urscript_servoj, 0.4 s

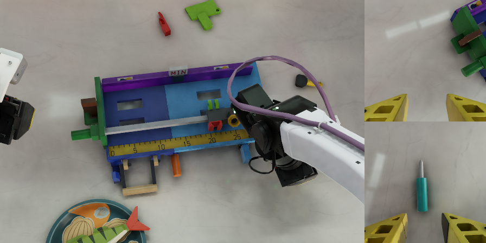R joints 26 100 60 -56 29 103, 277 -261 43, 12 -48 -87, -97 -25 1, 31. L joints -7 76 66 -50 7 11, 326 245 180, 47 -17 -86, -34 -94 0, 35. Camera 3 2 859, 40 -5 -91, -3 -100 4
servoj([0.4615, 1.7496, 1.0480, -0.9826, 0.5074, 1.8045]) # right
rq_move(170) # right
servoj([-0.1238, 1.3283, 1.1524, -0.8687, 0.1180, 0.1894]) # left
rq_move(159) # left

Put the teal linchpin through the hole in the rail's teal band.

servoj([0.4110, 1.7727, 0.9921, -0.8669, 0.5130, 1.7373]) # right
rq_move(172) # right
rq_move(156) # left
